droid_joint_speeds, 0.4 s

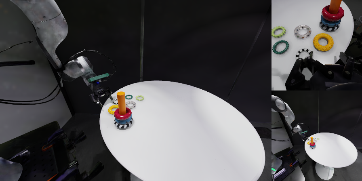R joints 13 30 17 -122 -57 115 -27, 484 108 39, 12 -70 -70, -98 -18 1, 88. Camera 255 -416 428, 60 64 -48, 72 -69 -2

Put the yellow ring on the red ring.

[-0.12, 0.06, -0.10, -0.05, -0.18, 0.16, 0.02, 0.00]
